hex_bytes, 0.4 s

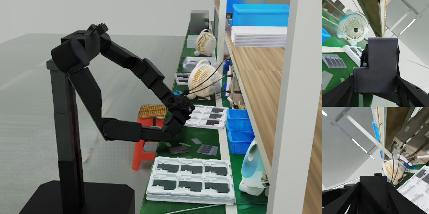R 121 619 1778, 37 -44 82, 71 70 5, 42. L 97 658 1796, 25 -19 -95, -71 -71 -5, 65. Camera 805, 0 34 94, 100 0 0

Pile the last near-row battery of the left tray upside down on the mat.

7F180F803800800800B5E8027FD8048077F5801390
